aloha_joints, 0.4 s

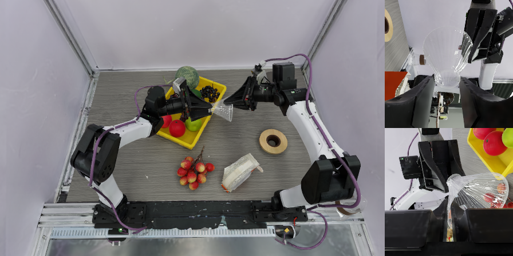R joints 7 82 75 -32 -54 49, 317 -109 297, 34 86 -38, -2 -40 -92, 5. L joints -28 99 57 42 49 -90, 318 -39 258, 21 -98 -1, 2 -1 100, 33. Camera -170 -1 952, 50 2 -86, 0 -100 -3
[-0.489, 1.736, 0.988, 0.726, 0.860, -1.568, 0.39, 0.126, 1.436, 1.301, -0.558, -0.943, 0.850, 0.06]

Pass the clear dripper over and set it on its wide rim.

[-0.456, 1.712, 0.969, 0.681, 0.893, -1.535, 0.00, 0.124, 1.435, 1.295, -0.572, -0.953, 0.836, 0.45]
